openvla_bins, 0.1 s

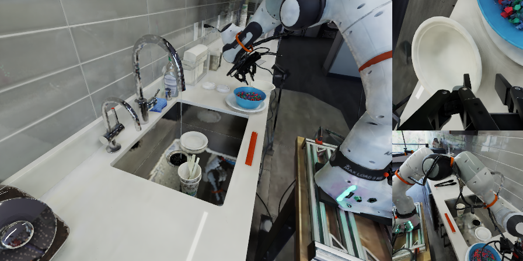R 321 -296 1138, 51 60 61, -83 54 16, 36. Camera 685, 6 -80 -60

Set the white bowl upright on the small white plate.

132 133 133 128 128 128 103
